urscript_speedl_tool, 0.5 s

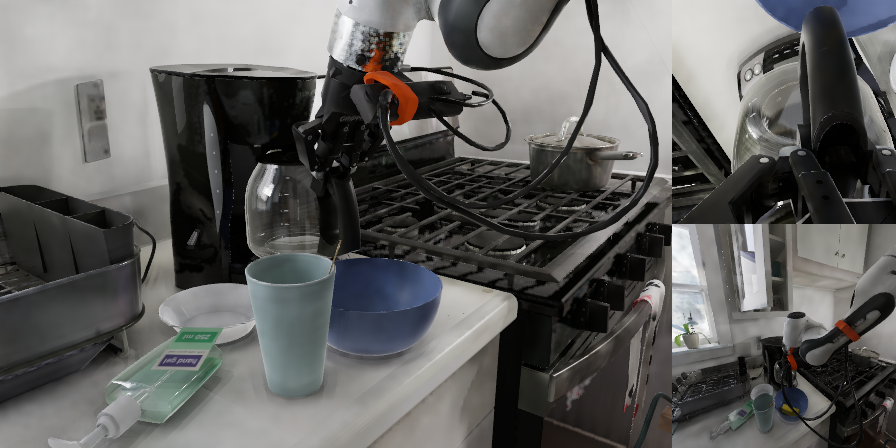R -11 164 732, -24 91 33, -80 0 -59, 30. Camera 334, 0 29 96, 100 2 0

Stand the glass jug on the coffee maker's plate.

speedl(in_tool([-0.040, 0.019, 0.020, 0.00, 0.00, 0.00]), a=5)
rq_move(255)
